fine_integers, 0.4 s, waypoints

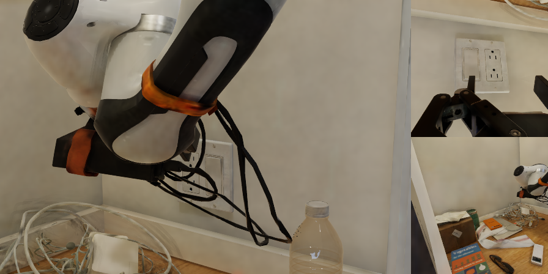R 830 -266 207, 36 -72 -60, 90 43 2, 73. Camera 106 330 428, 71 -67 -21, -69 -73 0
82954,-26585,20706,12244,19202,-5837,7266

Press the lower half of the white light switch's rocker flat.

81332,-26563,20570,12416,19285,-6115,8813
